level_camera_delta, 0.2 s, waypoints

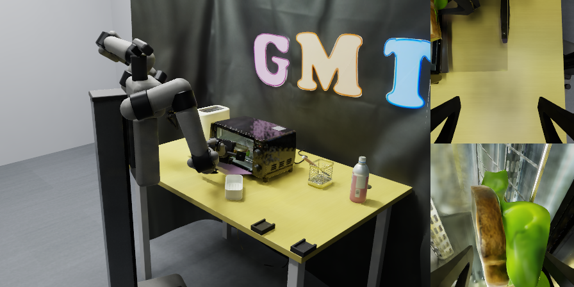R 83 755 1947, 47 35 81, -22 94 -27, 59. L -150 636 1987, 32 87 -38, -76 0 -66, 78. Camera 851, 0 34 94, 100 0 0

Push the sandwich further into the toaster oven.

R475495487499495503501 L500500500500500500500
